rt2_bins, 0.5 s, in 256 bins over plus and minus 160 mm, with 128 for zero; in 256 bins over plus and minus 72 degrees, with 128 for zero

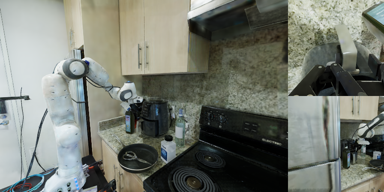R 545 121 190, 27 11 -96, 13 98 15, 51. Camera -48 -737 549, 62 77 -15, 78 -62 -1

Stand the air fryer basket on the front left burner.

0 129 128 127 128 128 128 106
